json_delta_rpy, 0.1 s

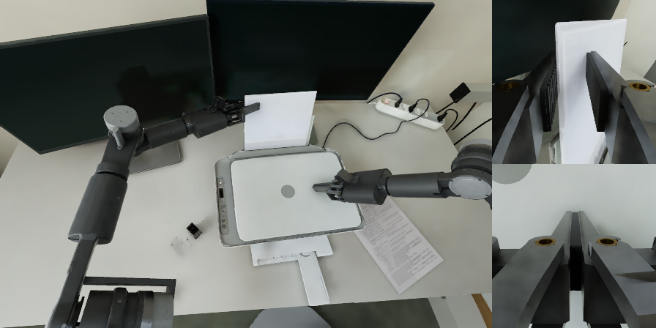R 609 42 166, 35 41 -84, 76 -65 0, 0. L 818 236 290, 50 -85 -17, -78 -53 32, 19. Camera 364 306 770, 48 -8 -87, -6 -100 6

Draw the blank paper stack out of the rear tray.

{"left": {"position": {"x": 0.6, "y": 0.0, "z": 1.6}, "grip": 0.15}}
